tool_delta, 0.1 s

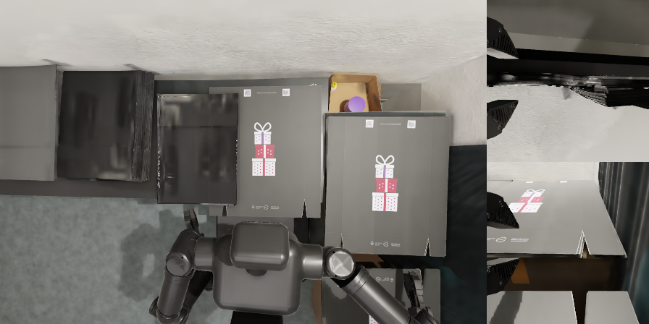R 599 1217 -499, 1 58 82, 1 82 -58, 40. L -361 1302 -265, -29 0 96, 0 -100 0, 55. Camera 1311, -8 100 -2, 100 8 0

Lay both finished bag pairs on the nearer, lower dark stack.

R500500501500500500501 L495500503500497500491
